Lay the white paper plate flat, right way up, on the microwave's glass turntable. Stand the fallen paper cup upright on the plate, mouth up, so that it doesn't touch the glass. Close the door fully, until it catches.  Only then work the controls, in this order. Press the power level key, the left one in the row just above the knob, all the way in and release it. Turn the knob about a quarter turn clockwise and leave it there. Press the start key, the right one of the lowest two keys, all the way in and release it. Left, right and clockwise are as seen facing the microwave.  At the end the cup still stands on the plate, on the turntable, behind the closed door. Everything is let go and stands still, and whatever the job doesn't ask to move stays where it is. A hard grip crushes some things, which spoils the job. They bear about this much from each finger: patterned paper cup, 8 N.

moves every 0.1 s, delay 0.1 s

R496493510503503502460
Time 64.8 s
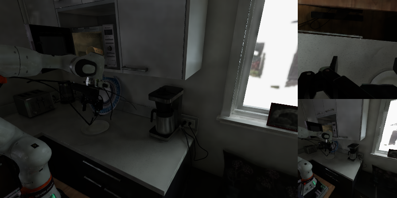C521 R412601459477596488411484543088e357528370

R492486520506506504460
R485474536510510507460
R481465548514514509460
R479458557516517510472
R479456561516518511479
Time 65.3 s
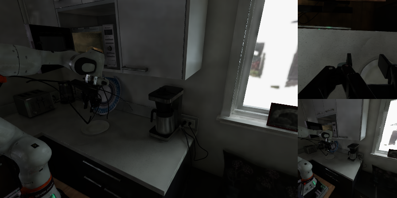C521 R407595468470595501417474549041e358528370

R479456561516518512492
R479456562516518512500
R480456561516518512500
R480454560516518512500
R482452558516517512500
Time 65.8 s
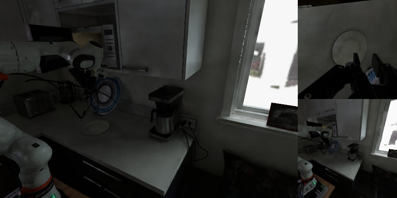C521 R400580490461587529434451557027e358528371

R484450556516517512500
R486448554516517513500
R488447553516518513500
R490445552516518513500
R492444550516517513500
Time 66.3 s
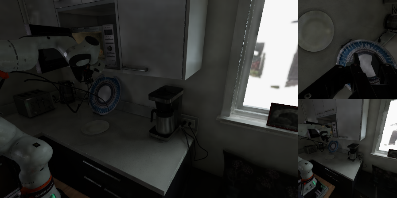C521 R394562510459572556455430555027e358527371

R494441548516517514500
R497440547516517514500
R500439546516517514500
R502438545517516514500
R503437544517516514500
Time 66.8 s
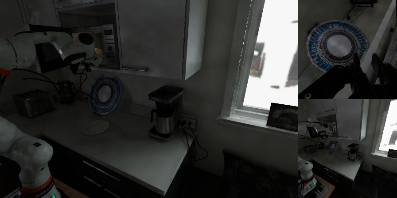C521 R393543525463553576475415547027e358527372

R504437543517516514500
R504437543516516514500
R503437543516515514500
R503445538514513512500
R503452534512511511500
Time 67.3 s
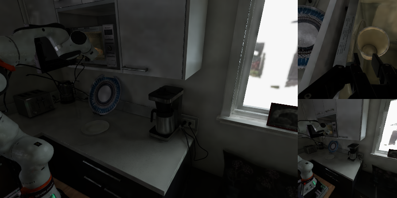C521 R395519540476527593499404528027e359526377

R503467524508507508500
R502479516505504506500
R502487509503502504500
R501490505502501504500
R500491503502501503500
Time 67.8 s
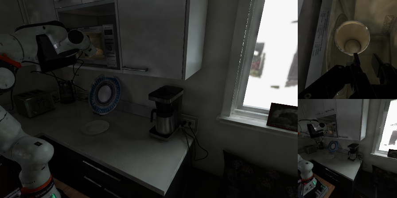C521 R395511547482519596506402521027e360525382

R500491503502501503500
R500493503
R499496503
R499499503
R500500502
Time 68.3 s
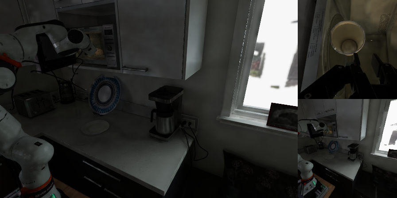C521 R395509547482517597508402519027e361525383

hold
hold
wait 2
R496501509
R493501520500501500500
R489502533500502500500
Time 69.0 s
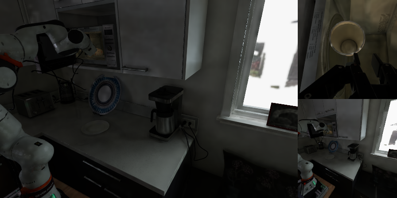C521 R395509549483517597509402519027e361525384

R486503544500503500500
R488503543
R491503543
R495502538
R498500533499501499500
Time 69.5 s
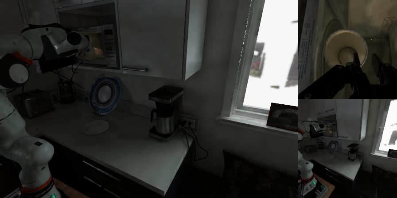C521 R389511562485516597511402518027e363525394

R498499528
R499499521
R499499517
R499499514
R499499512
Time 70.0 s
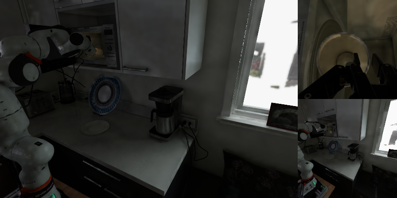C521 R389511571485516598512402518027e366525403

R499500512
R499500512
R499501512
R499501511
R500500508
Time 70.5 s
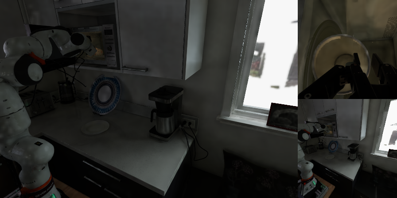C521 R388511575485516598512402518027e367526406

R500500505
R500499502
R500499501499501497500
R500500500499501497500
hold
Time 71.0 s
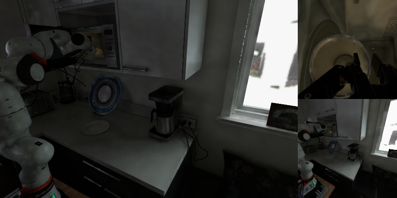C521 R388511576485516598512402518027e367526408

hold
hold
hold
hold
hold
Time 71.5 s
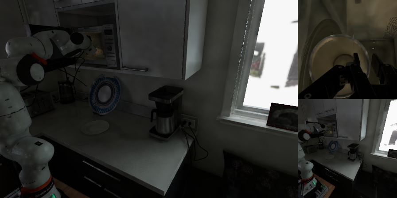C521 R388511576486517598510402519027e367526408

R500499501500500500490
R500496503500500500490
R503496502500501499490
R506496501500501499500
R510496499499503497500
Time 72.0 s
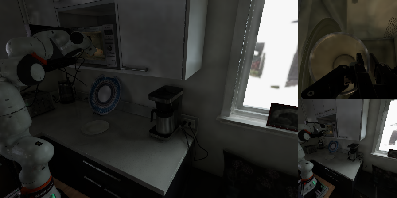C521 R388511577487518598509402519017e367526408

R514497498499503496500
R513497497499503497500
R514498497499503497500
R514498497499503496500
R514499497499503496500
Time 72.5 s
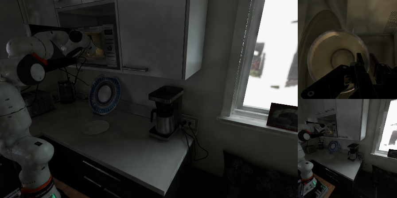C521 R391510576491519598505402520017e367526408

R513500497499502497500
R513500497499502497500
R514500497499503497500
R512500498499502498500
R509501498
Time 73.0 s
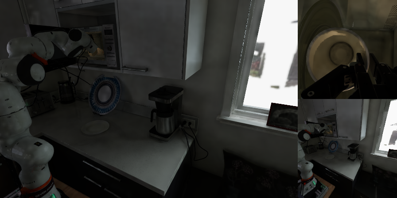C521 R395509576495520598502402520017e368526408

R507501498
R506501498
R505501498
R505501498
R504501498
R503501499
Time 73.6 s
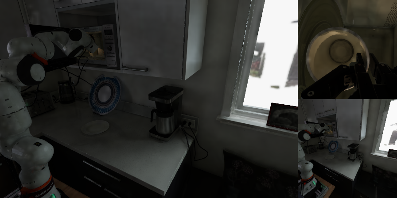C521 R396509576496520598501402520017e368526408

hold
hold
hold
hold
hold
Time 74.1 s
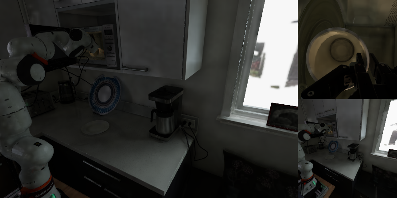C521 R397509576496521598501402521017e368526408

hold
hold
R499499499501500499492
R499499499501500499492
R499499499501500499492
hold
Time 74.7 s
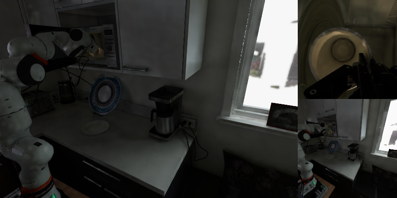C521 R397510576496521598501402521009e368526408

hold
hold
hold
hold
hold
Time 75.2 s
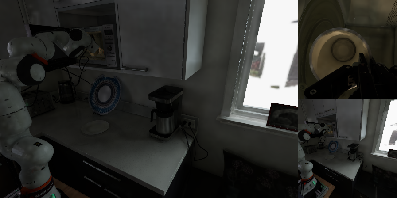C521 R397509576496521598500402521008e368526408

hold
hold
hold
hold
hold
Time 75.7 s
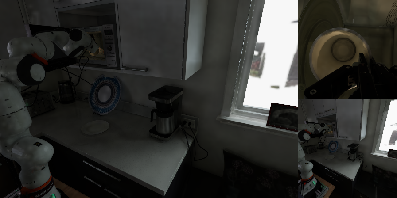C521 R397509576496520598501402520008e368526408

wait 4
R500499498502500500500
R500497497504500500500
R500495495506500500500
R500495493506501500500
R500494484505501500500
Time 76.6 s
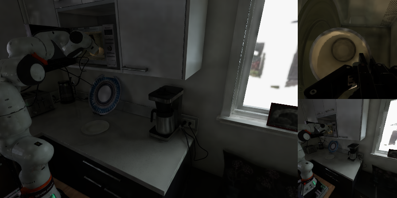C521 R397508575496515599501401515008e367526408

R500494475
R501494469
R501495466
R500497469
R499499474
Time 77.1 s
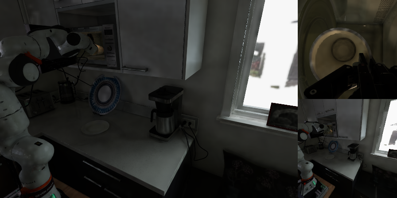C521 R398506568498511599501401511008e365525402

R498501481
R498501486
R498501488
R498500489
R498499489
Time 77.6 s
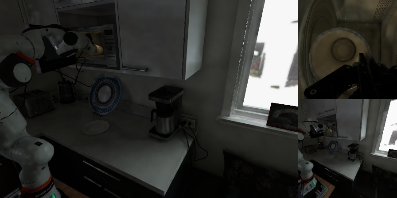C521 R398506561499511599501401511008e363525396

R498498488
R498498489
R498499492
R498499495
R497499497
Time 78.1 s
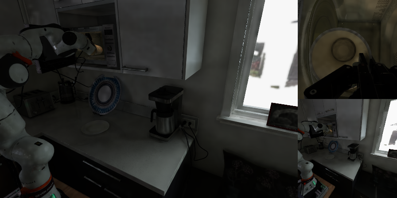C521 R398506558499511599501401511008e362525393

R498499498
R498499499
R498498498
R499498499
R499499499
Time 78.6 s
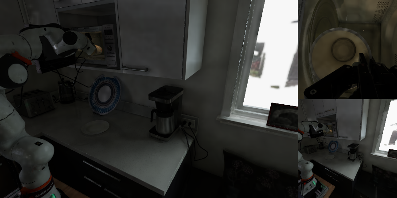C521 R398506558497512599501401512008e362525392

hold
hold
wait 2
R496497495500497500500
R492493488499494500500
R486486477499490500500
